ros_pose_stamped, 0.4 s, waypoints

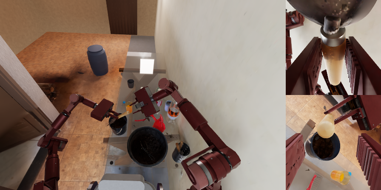R 461 -9 495, 7 70 -71, 70 47 53, 45. L 470 105 387, -32 -92 -21, 94 -29 -15, 19. Camera -41 -58 1160, 68 -1 -73, 2 -100 3
right_pose: {position: {x: 0.4613, y: -0.0095, z: 0.4951}, orientation: {x: -0.366, y: -0.849, z: -0.365, w: 0.115}}
right_gripper: {position: 0.0448}
left_pose: {position: {x: 0.4705, y: 0.1054, z: 0.3874}, orientation: {x: 0.595, y: 0.499, z: -0.541, w: 0.323}}
left_gripper: {position: 0.0194}

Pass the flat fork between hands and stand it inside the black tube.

right_pose: {position: {x: 0.4574, y: 0.0438, z: 0.4371}, orientation: {x: -0.364, y: -0.850, z: -0.362, w: 0.118}}
right_gripper: {position: 0.0449}
left_gripper: {position: 0.0072}
